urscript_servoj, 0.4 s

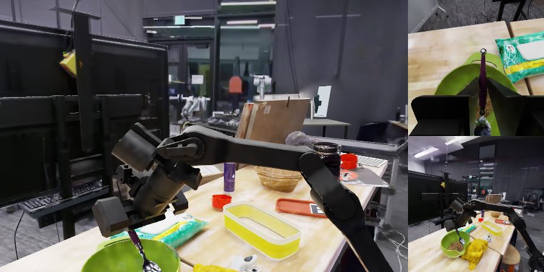R joints 24 125 131 -61 21 35, 519 164 151, 65 -11 -75, -27 -96 -10, 10. Camera 156 565 432, 44 -88 -18, -90 -44 1
servoj([0.4193, 2.1763, 2.2947, -1.0582, 0.3706, 0.6099])
rq_move(225)

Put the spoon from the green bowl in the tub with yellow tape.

servoj([0.2557, 2.0725, 2.3111, -1.2870, 0.2759, 0.4658])
rq_move(255)
